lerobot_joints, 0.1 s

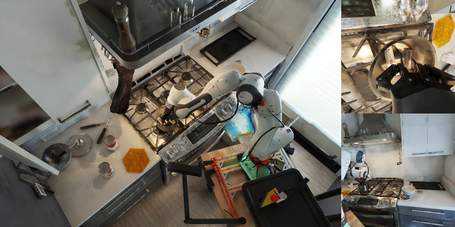R joints 10 34 38 -116 -7 153 29, 406 497 104, -9 30 -95, -27 91 31, 33. Camera -319 645 1517, 48 -12 -87, -25 -97 0
{"j1.pos": 9.7, "j2.pos": 33.7, "j3.pos": 38.1, "j4.pos": -116.3, "j5.pos": -7.0, "j6.pos": 152.5, "j7.pos": 29.4, "grip.pos": 38}

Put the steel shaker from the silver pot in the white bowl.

{"j1.pos": 5.8, "j2.pos": 37.4, "j3.pos": 42.1, "j4.pos": -117.2, "j5.pos": -4.3, "j6.pos": 157.9, "j7.pos": 25.3, "grip.pos": 44}
